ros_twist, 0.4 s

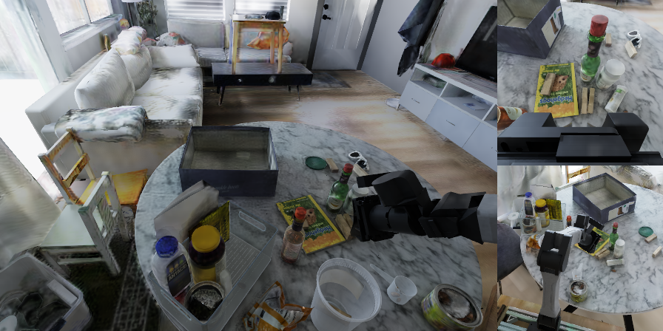R 458 -43 74, 60 -32 -73, -47 -88 0, 30. Camera 378 444 583, 57 -55 -62, -66 -75 5

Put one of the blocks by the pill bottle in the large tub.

twist: {linear: {x: 0.000, y: 0.000, z: -0.003}, angular: {x: -0.01, y: 0.00, z: 0.00}}
gripper: {position: 0.031}
